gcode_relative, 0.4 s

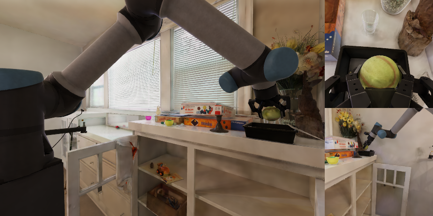R 605 -627 97, 50 -29 -81, -32 -94 14, 59. Camera -119 -448 148, 90 44 -3, 44 -90 -1

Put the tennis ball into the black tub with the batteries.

G91 G1 X-0.2 Y0.6 Z0.0 A0.0 B0.0 C0.0 S35.3
